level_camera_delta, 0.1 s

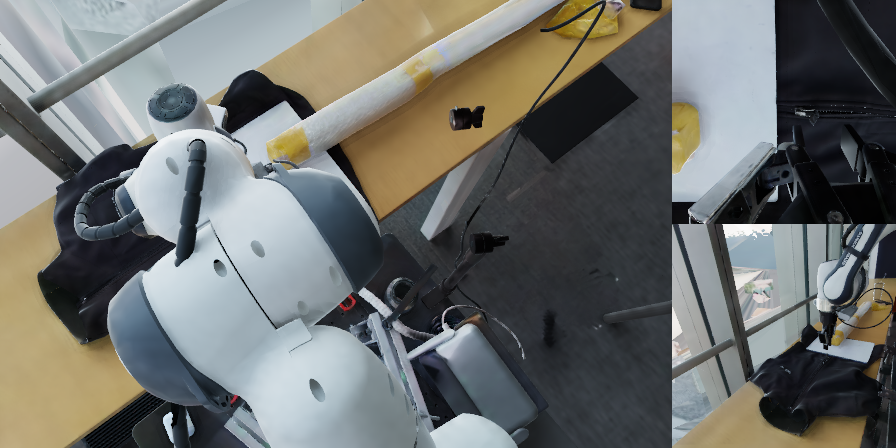R -222 1000 390, 0 100 -1, -81 -1 -59, 37. Camera 1091, 0 95 31, 100 0 0

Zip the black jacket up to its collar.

R501502500500500500499
